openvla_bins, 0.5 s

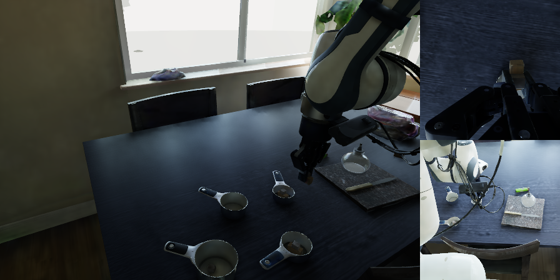R 246 91 673, -3 89 46, -80 25 -55, 15. Camera 483, 0 -89 -45

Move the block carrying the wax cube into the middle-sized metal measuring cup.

70 131 122 129 117 122 1
